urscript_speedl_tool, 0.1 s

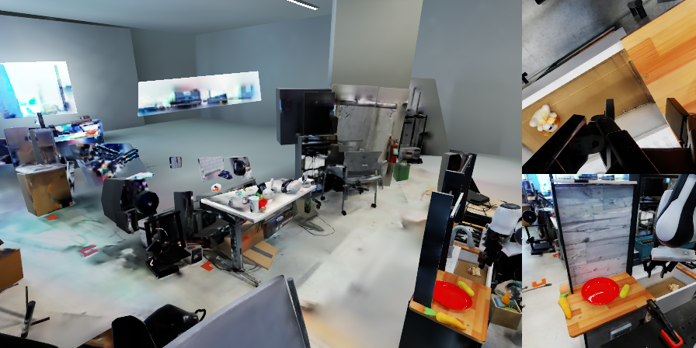R 1118 887 1145, -1 100 8, -95 2 -32, 51. Camera 992, 0 33 94, 100 0 0

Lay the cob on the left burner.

speedl(in_tool([0.064, 0.244, 0.058, 0.04, -0.12, 0.53]), a=5)
rq_move(112)
